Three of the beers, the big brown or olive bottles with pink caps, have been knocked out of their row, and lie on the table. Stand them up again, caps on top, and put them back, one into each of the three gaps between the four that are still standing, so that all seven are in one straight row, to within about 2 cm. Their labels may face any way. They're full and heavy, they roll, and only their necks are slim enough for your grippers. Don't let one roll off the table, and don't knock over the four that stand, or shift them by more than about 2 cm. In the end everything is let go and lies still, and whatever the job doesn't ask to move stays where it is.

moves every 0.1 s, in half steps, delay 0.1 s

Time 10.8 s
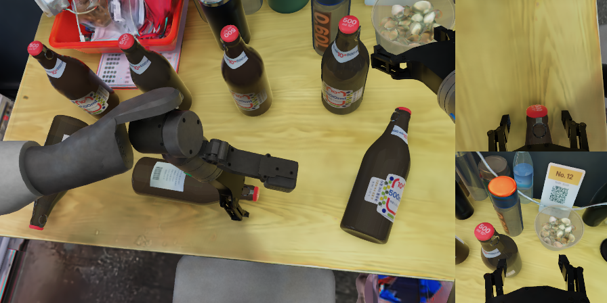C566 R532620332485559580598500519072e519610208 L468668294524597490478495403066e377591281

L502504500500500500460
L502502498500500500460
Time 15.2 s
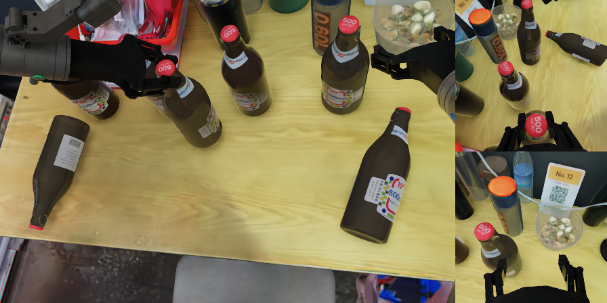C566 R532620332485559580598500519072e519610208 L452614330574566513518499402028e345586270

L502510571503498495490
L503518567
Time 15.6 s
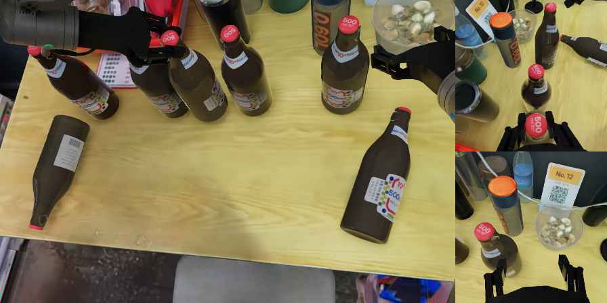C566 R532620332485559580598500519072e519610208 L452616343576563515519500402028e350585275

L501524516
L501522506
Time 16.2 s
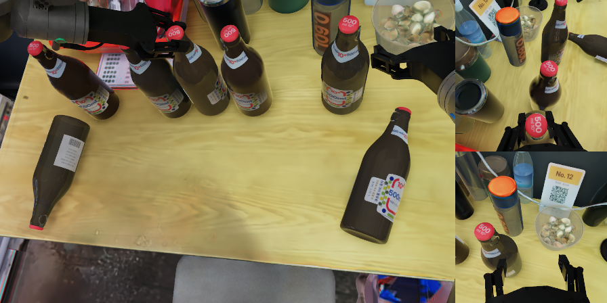C566 R532620332485559580598500519072e519610208 L453620347576564515519500402028e352585276

L500506498
L500506498
L500504498
hold
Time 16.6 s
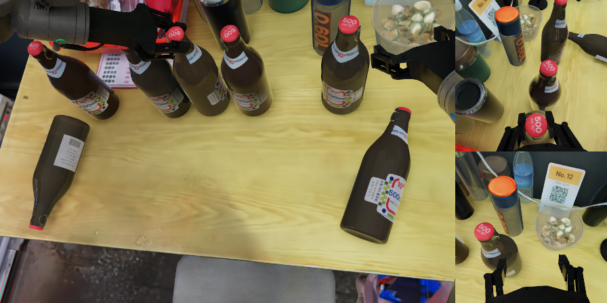C566 R532620332485559580598500519072e519610208 L453620347576564515519500402028e352585276

hold
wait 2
L500500500500500498540
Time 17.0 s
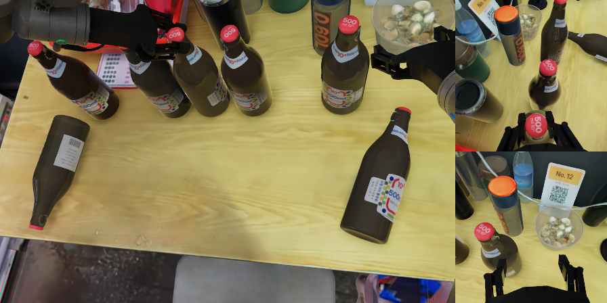C566 R532620332485559580598500519072e519610208 L453620347576564514519500402028e352585276

L500500500500500498540
L498504500500500500538
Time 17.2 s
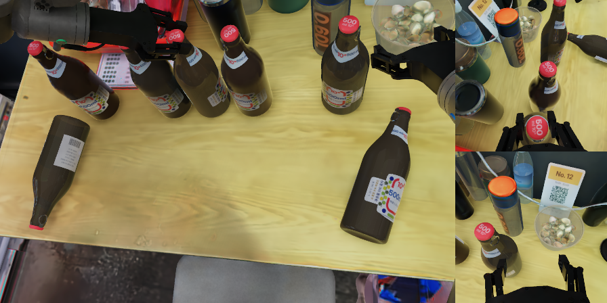C566 R532620332485559580598500519072e519610208 L453620347576563514518500402034e352585276

L498510498498500502518
L498510498498500502505
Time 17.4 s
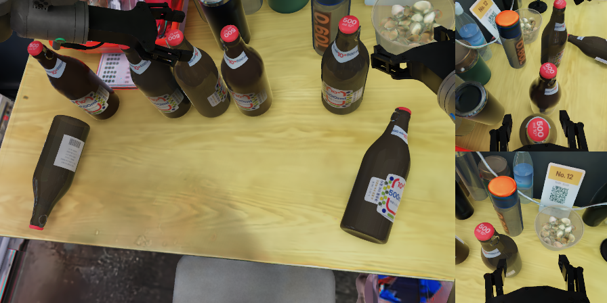C566 R532620332485559580598500519072e519610208 L453619347577563515518501402069e352585276

L498506498
hold
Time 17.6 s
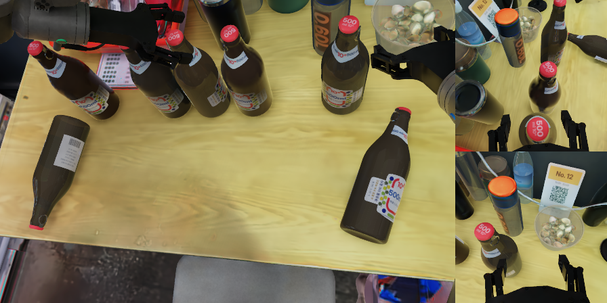C566 R532620332485559580598500519072e519610208 L453620347576563514518500402071e352585276

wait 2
L494486499
L491470498
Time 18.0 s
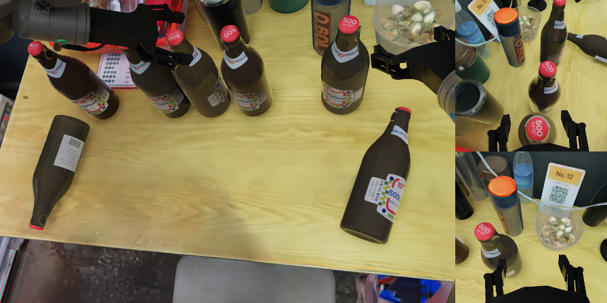C566 R532620332485559580598500519072e519610208 L453620347576563514518500402071e352585276

L484436491500500502500
L477412486499502506500
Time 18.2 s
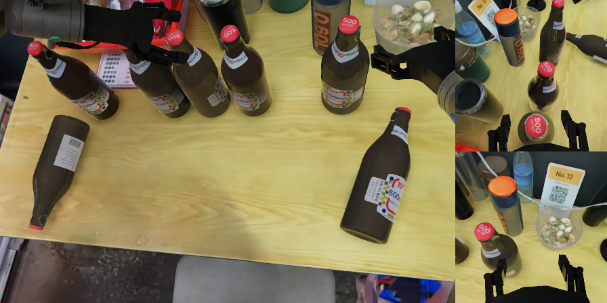C566 R532620332485559580598500519072e519610208 L452616346575564513518499402071e351583276

L473416475501506514500
L474432460500510520500
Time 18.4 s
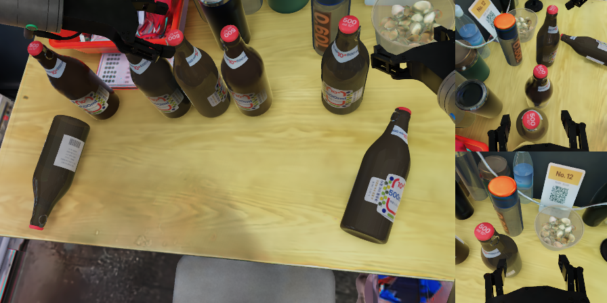C566 R532620332485559580598500519072e519610208 L449608343573567512517499401071e349579278

L469474439498520531500
L465502427499526537500
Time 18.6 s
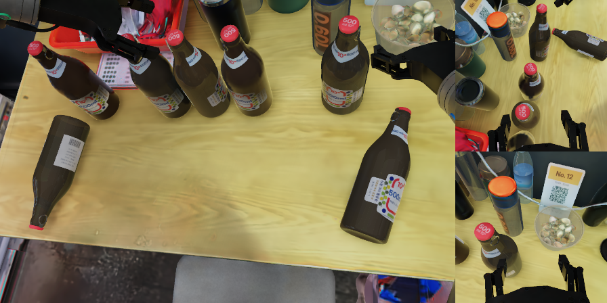C566 R532620332485559580598500519072e519610208 L446603338568573507512499401071e347574280

L454540415502538538500
L447562409504550540500e473430507
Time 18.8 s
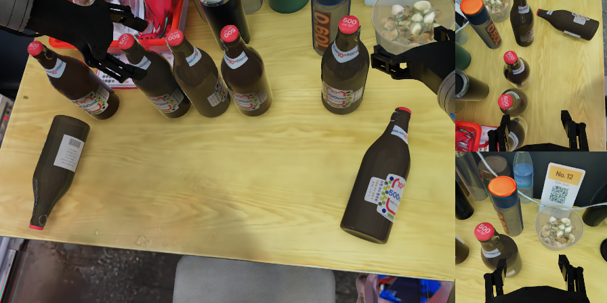C566 R532620332485559580598500519072e519610208 L443604332560580502505499400071e345569281

L436580413505556536500e471436500
L429582418508562529500
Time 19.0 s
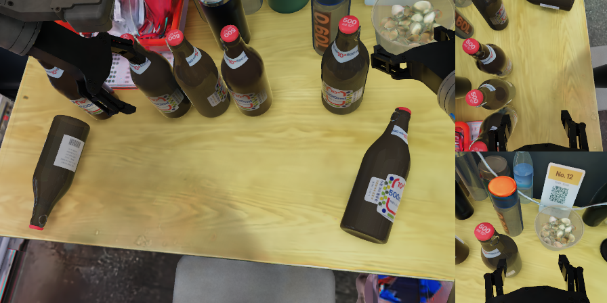C566 R532620332485559580598500519072e519610208 L438610323548588494487500401071e343563282

L420582426509564523500
L418578429508566519500
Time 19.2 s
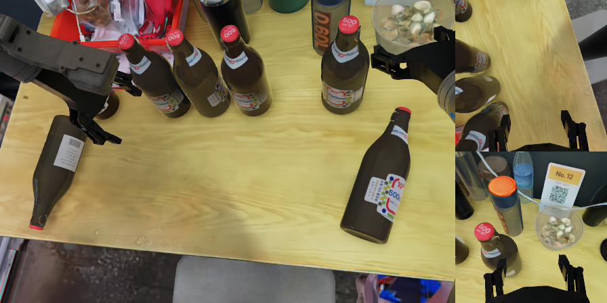C566 R532620332485559580598500519072e519610208 L429621313533593486459501409071e339558280

L412574436507566513500e466472472
L408570439504568509500e464468471
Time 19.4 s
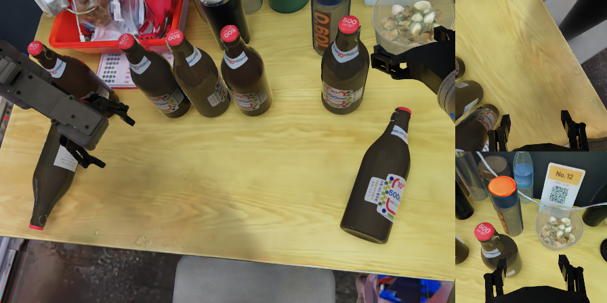C566 R532620332485559580598500519072e519610208 L422627308526595483443501418071e337557278

L397562453505566505500
L398556457503566504500
